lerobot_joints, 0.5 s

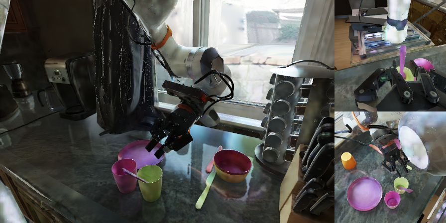R joints -17 25 -4 -111 0 75 -4, 316 -127 164, -83 30 -46, 33 94 1, 37. Camera -12 -356 457, 80 45 -41, 47 -88 -4
{"j1.pos": -17.5, "j2.pos": 24.9, "j3.pos": -4.0, "j4.pos": -110.7, "j5.pos": -0.1, "j6.pos": 74.6, "j7.pos": -4.0, "grip.pos": 42}

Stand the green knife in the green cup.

{"j1.pos": -24.3, "j2.pos": 6.4, "j3.pos": -7.1, "j4.pos": -139.8, "j5.pos": -1.7, "j6.pos": 132.8, "j7.pos": -26.6, "grip.pos": 35}
